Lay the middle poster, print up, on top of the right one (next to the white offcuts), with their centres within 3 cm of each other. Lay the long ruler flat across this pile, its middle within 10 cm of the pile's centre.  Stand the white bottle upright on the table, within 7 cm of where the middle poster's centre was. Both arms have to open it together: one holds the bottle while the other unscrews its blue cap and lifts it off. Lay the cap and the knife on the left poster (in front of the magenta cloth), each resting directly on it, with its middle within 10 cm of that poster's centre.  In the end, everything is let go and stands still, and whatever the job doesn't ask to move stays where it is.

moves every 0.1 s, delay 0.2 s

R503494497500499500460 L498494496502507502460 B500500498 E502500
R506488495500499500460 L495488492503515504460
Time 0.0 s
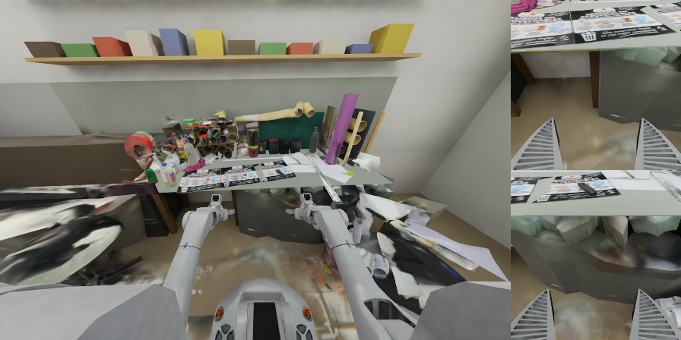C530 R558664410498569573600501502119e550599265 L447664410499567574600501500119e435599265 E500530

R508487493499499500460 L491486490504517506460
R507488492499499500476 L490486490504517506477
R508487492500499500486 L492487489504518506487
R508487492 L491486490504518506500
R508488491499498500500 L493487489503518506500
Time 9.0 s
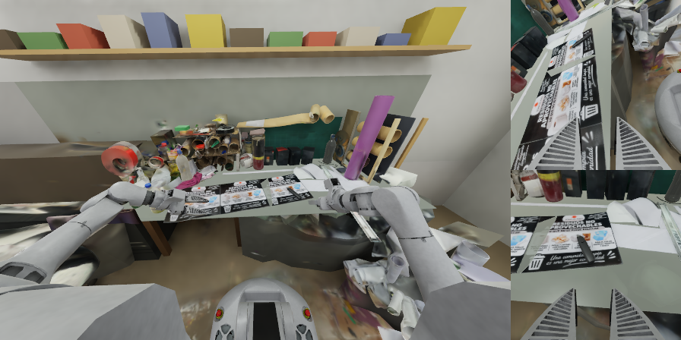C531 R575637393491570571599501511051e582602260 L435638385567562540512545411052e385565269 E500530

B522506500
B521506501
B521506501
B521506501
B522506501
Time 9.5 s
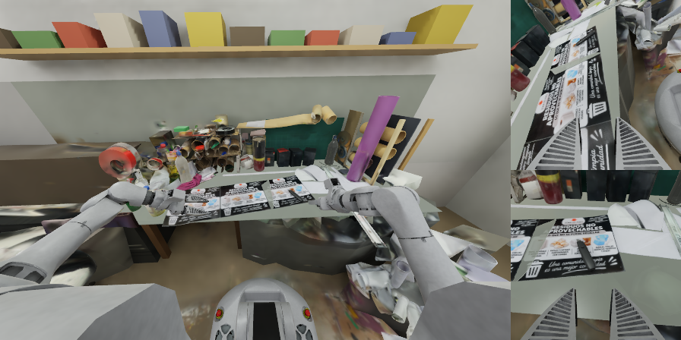C531 R577635394492570571599501511051e584600261 L436635387567562540511545411052e386562271 E500530

B522506500
B522507500
B522507501
B522507501
B522506500
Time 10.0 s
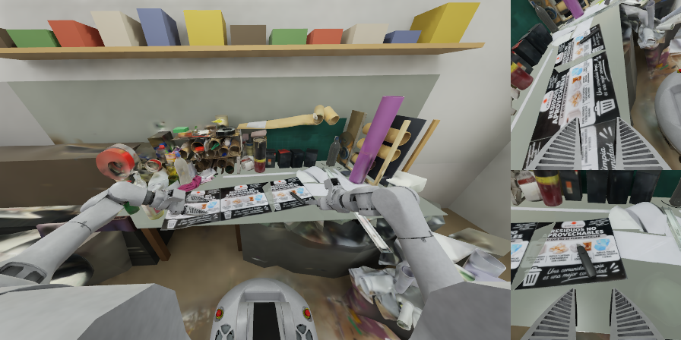C531 R576636395491570570599501512051e585601262 L436636385567562541512545411052e388563269 E500530

B522506501
B521506501
B521506501
B521506500
B521506500
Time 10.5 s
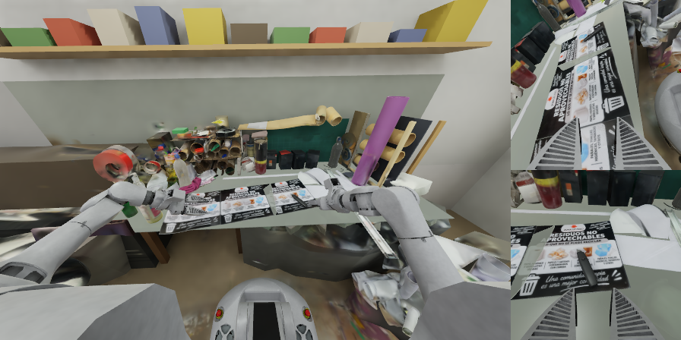C530 R579636394492570571599501511051e586601262 L439636387567562540511545411052e389563271 E500530

B522506501
B522506501
B522506500
B522506501
B522506501
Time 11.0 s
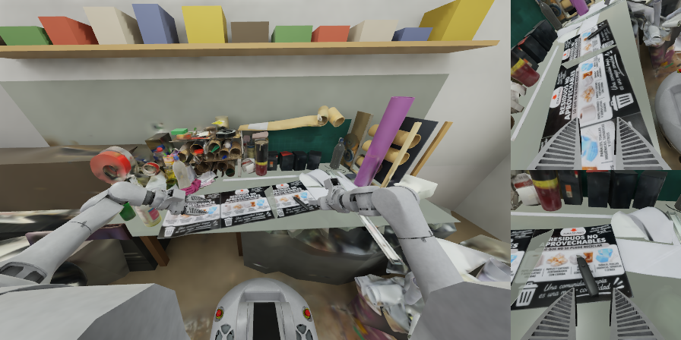C532 R577642393491570570599501512051e586607261 L437643384567562541512545411052e389570268 E500530

B522506501
B521506501
B521506501
B521506500
B522506500
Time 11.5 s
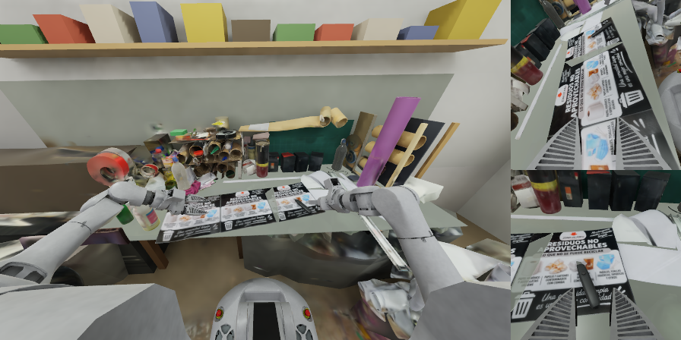C531 R575636395491570570599501512051e584601262 L435636386567562541512545411052e387563270 E500530

B522506501
B517505501
B512504500
B507503500
B504503500
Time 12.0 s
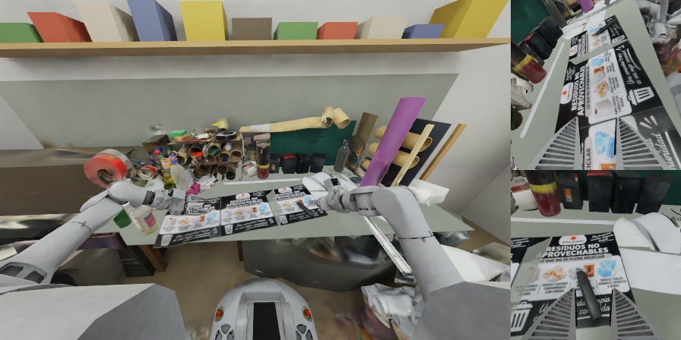C530 R574634396491570570599501512051e583598263 L434634387567562541513545411052e386561270 E500530

hold
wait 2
R498501502500498500500e506498500
R492505507500494501500e513495502
R485510511499489501500e521491505
R488514512499486500500e528487507
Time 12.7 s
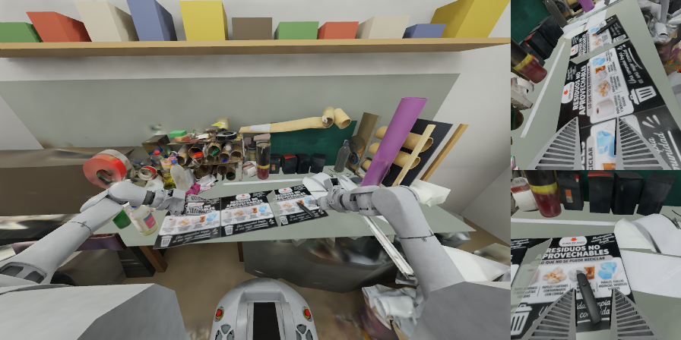C530 R574636396487570570599502516051e588598263 L436635386567562541512545411052e388562270 E500530

R494517510499485499500e534483508
R502521505497484498500e536479508
R512522499496484496500e535477508
R521519495496487496500e530478506
R522515493496490496500e524481503
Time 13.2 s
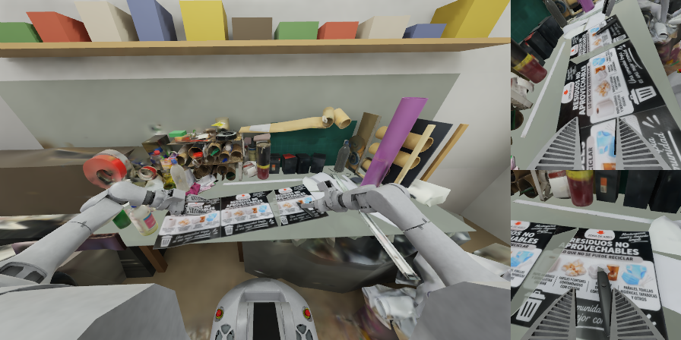C530 R568645398470573561591504541051e600592266 L436635386567562541512545411052e388562270 E500530

R517510495498494497500e515487502
R510503499e507494500
R504502498
R501502498
R500502498
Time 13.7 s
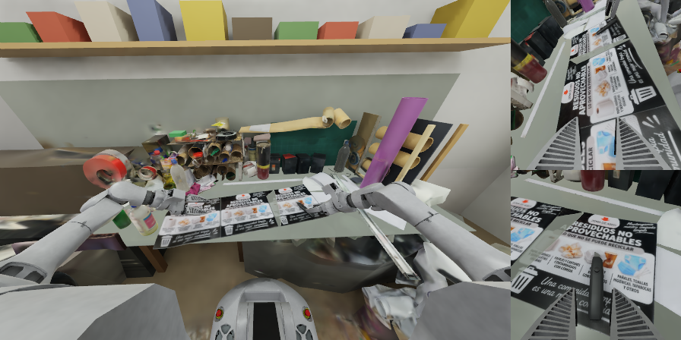C530 R575650396466576555586502551051e609585267 L436635386567562541512545411052e388562269 E500530

R500502498
R500502498
R500502498
R500502499
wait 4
R499502505500499500500
R498504511500497500500
R498502516
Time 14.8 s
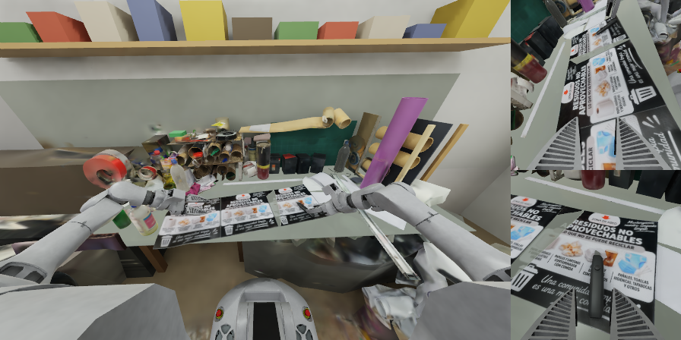C530 R575651396465577554585502552051e609585268 L436635386567562541512545411052e388562270 E500530

R500498513501499500500
R499502507
R500509504
R499509502
R499505502
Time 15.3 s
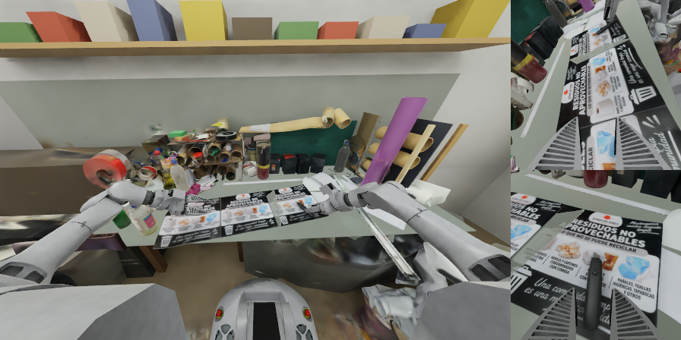C530 R574654400464577553584502555051e608585272 L436635386567562541512545411052e388562269 E500530

R499504501
R499505501
R499506501
R500504500
hold
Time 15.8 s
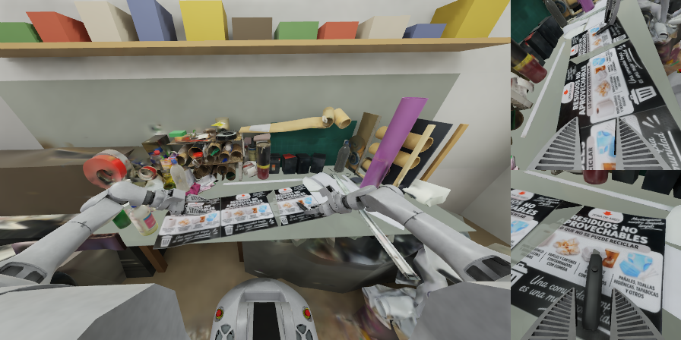C530 R574657400464577553584502555051e607586272 L436635386567562541512545411052e388562269 E500530

R500500501500500500460
R500500500500500500460
R499499501500500500469
R499499501500500500476
R500499500500500500476
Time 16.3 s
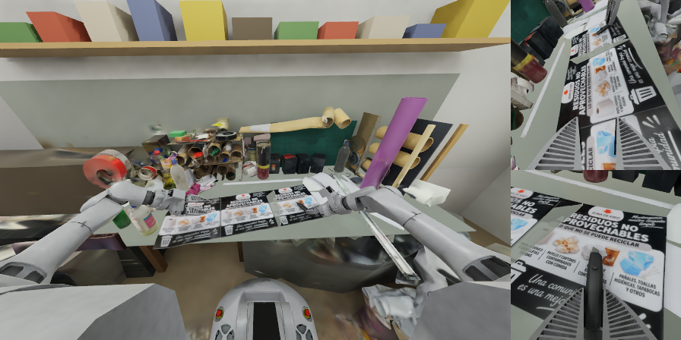C530 R574658400464577553584502555024e607586272 L436635386567562541512545411052e388562269 E500530

R500500500500500500476
R500483500
R500465499
R501456500
R501456500
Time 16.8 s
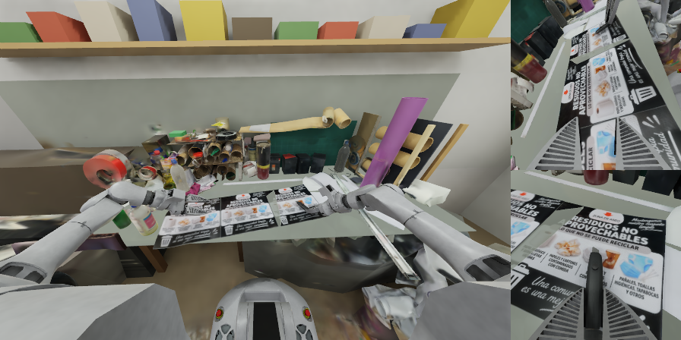C531 R573654400464577553584502555024e608585272 L436635386567562541512545411052e388562270 E500530

R501473500
R501490501
R499499499
hold
hold
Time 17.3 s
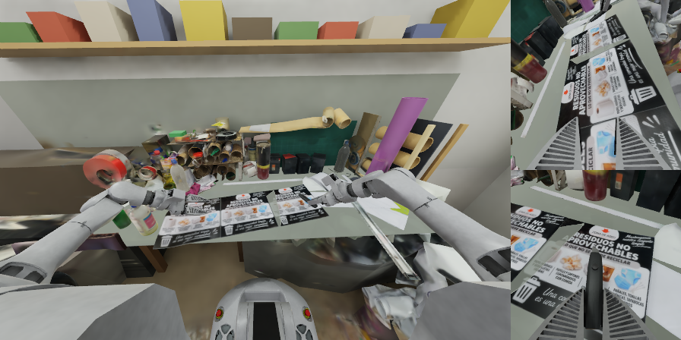C531 R574641400464577553584502555024e610582275 L436635386567562541512545411052e388562270 E500530

R495501501500499500490e498501502
R481504506501497501490e493503506
R460507513503493502490e486507512
R439506520505489502490e478509519
R418504522507484501490e471509526
R399499522509480501490e465507530
R386493518510477500490e461504534
